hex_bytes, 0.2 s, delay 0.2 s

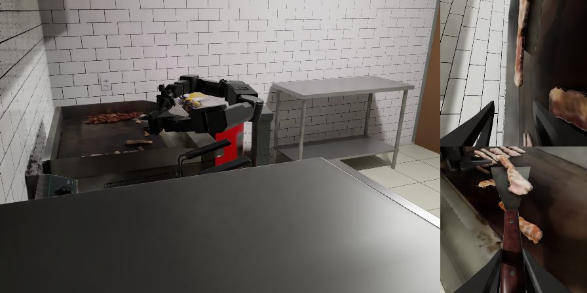R -330 538 2036, -36 52 -77, -91 -3 41, 24. L -375 529 1776, -92 12 38, 16 98 8, 46. Base. Camera 995, 0 34 94, 100 0 0

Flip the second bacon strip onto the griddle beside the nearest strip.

800800800800800800FFF8D98308D87ED80E81D91D800800800
